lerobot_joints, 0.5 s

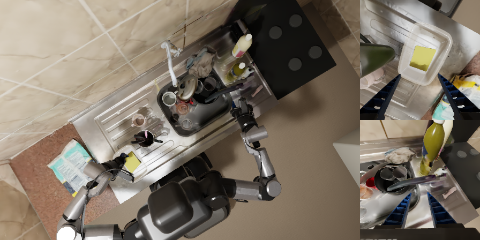R joints 48 -57 -50 -120 116 -47 99, 275 -593 151, 66 -27 -70, -28 -95 11, 41. L joints -91 79 -77 -119 -73 -74 2, 306 176 149, -8 -16 -98, -48 87 -10, 95. Camera 312 -216 1423, 3 -2 -100, -51 -86 0
{"right_j1.pos": 48.2, "right_j2.pos": -56.9, "right_j3.pos": -50.2, "right_j4.pos": -119.9, "right_j5.pos": 115.8, "right_j6.pos": -47.3, "right_j7.pos": 98.5, "right_grip.pos": 41, "left_j1.pos": -90.8, "left_j2.pos": 78.9, "left_j3.pos": -77.3, "left_j4.pos": -119.4, "left_j5.pos": -72.7, "left_j6.pos": -73.7, "left_j7.pos": 1.8, "left_grip.pos": 94}

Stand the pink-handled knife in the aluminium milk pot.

{"right_j1.pos": 24.6, "right_j2.pos": -62.4, "right_j3.pos": -34.9, "right_j4.pos": -98.3, "right_j5.pos": 139.7, "right_j6.pos": -62.0, "right_j7.pos": 134.1, "right_grip.pos": 41, "left_j1.pos": -87.1, "left_j2.pos": 86.3, "left_j3.pos": -75.3, "left_j4.pos": -104.2, "left_j5.pos": -56.1, "left_j6.pos": -70.5, "left_j7.pos": -8.9, "left_grip.pos": 95}
